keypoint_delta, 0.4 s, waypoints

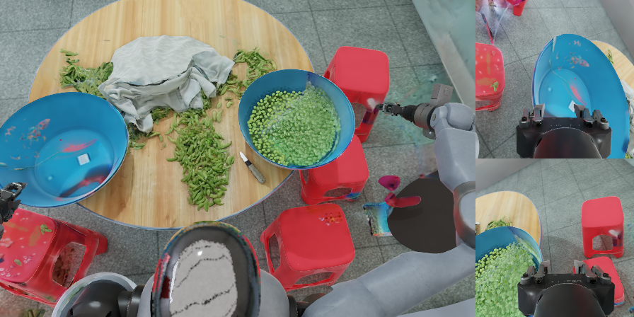R 513 1004 689, -23 74 63, 95 30 -1, 45. L -610 1010 378, -10 76 65, 40 -56 72, 56. Camera 1206, 2 90 44, 100 -2 0

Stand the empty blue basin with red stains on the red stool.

R502496504494500497503503497 L476509482493500502492503493
